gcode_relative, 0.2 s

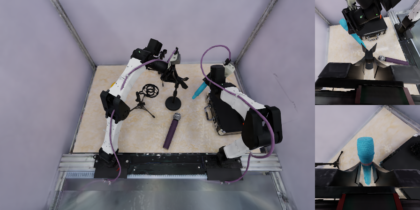R 457 -278 165, 81 -28 -51, -51 -77 -38, 35. L 379 -59 268, -17 -88 -43, -98 19 1, 26. Camera -109 18 862, 49 4 -87, 1 -100 -4

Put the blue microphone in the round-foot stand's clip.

T1 G91 G1 X-25.3 Y13.0 Z17.1 A-4.2 B-6.7 C2.1 S0.2
T2 G91 G1 X0.0 Y0.0 Z0.0 A0.0 B0.0 C0.0 S0.0
